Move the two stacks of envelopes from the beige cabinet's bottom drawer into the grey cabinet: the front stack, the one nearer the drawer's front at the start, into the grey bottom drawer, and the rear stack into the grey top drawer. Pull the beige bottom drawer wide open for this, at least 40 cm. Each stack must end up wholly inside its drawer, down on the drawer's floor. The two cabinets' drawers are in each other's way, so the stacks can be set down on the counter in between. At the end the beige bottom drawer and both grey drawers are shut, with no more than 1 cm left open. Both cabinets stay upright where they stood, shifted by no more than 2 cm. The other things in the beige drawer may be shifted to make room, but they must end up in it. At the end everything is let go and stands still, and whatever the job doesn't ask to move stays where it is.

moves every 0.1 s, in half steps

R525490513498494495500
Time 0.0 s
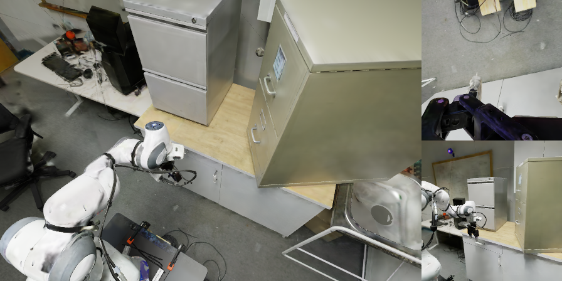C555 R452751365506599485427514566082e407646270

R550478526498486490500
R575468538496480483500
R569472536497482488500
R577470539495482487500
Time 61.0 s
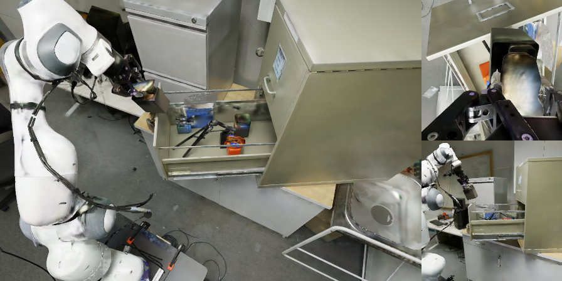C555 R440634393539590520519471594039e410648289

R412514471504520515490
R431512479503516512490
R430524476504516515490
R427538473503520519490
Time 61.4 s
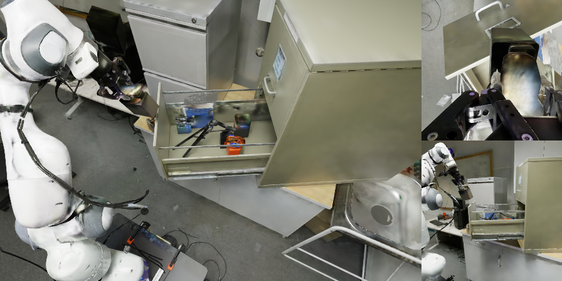C555 R430635390537591518528470591039e408648288

R416552467502524520490
R432544471500518515490
R439558470500520515490
R444572468499522517490
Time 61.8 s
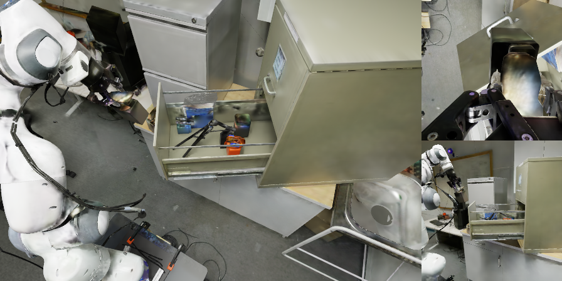C555 R422641387532594515540473588039e407647284

R442588467500526520490
R458570476502520516490
R470578479504520517490
R476586481504522517490
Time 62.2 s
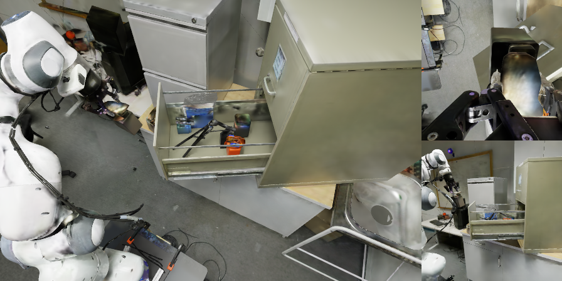C555 R415651384527596511550477584039e406646278

R478602480503524519490
R484582482503518514490
R491586481503520514490
R493590482504520517490
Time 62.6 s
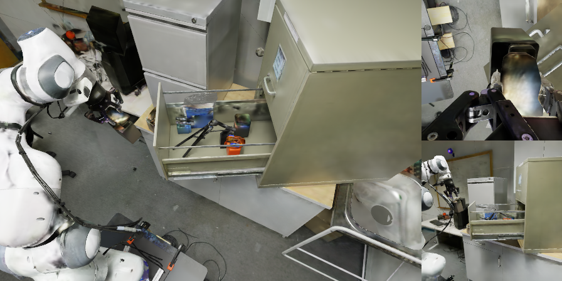C555 R414662383523597507558480579039e406646272

R493602482503524519490
R494582482504518515490
R496586483504520515490
R496590483504520515490
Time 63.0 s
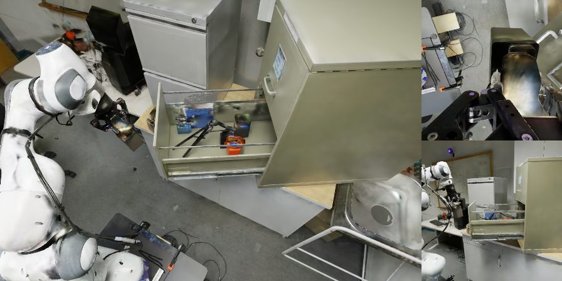C555 R414673382519598505565484574039e406646267

R497602481504522517490
R496580483504518515490
R498584484504520515490
R498588484506522518490
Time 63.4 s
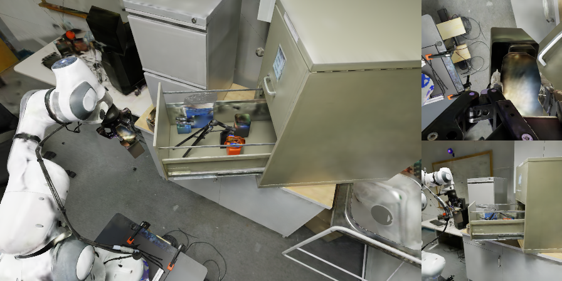C555 R414685381516599502571487570039e405646264

R501598483506524518490
R501578483504520515490
R503580482504520515490
R503584484504520515490
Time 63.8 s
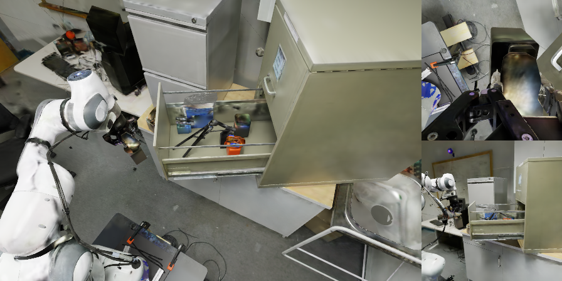C555 R415697380512599500576491564039e405646261

R503596482506522518490
R503576484504520515490
R505578483504520515490
R509582484505520513490
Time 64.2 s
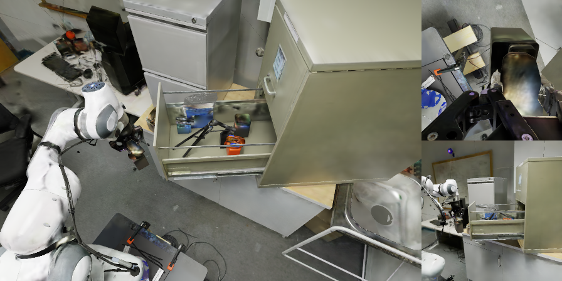C555 R417708379508600499580494560039e405646260

R509586484506522516490
R509572484505520513490
R509564484505518513490
R508554486506516511490
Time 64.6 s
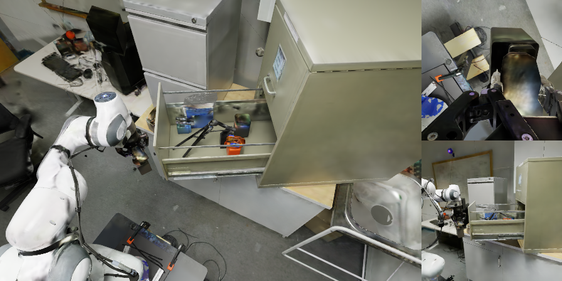C555 R419719378505600498583497556039e405646260

R508548486507516509490
R507542488507514509490
R505536487507514509490
R505530489507514509490
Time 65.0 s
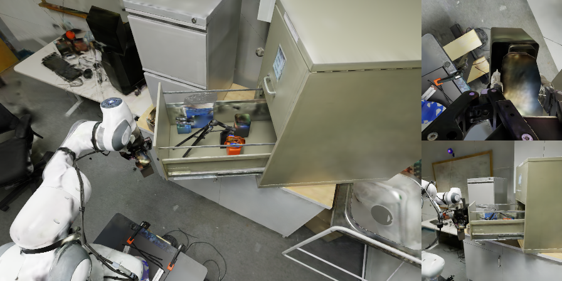C555 R421724378504600498584498554039e405646260

R503526488507512509490
R502524490507512509490
R502524490507512509490
R502524490505512509490
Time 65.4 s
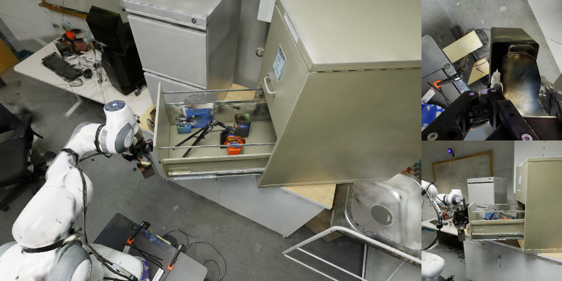C555 R422727378503600498585499552039e405646260

R502518490505512509490
R499512491505510509490
R497508492506510507490
R496508494506510507490
R496506494506510507490
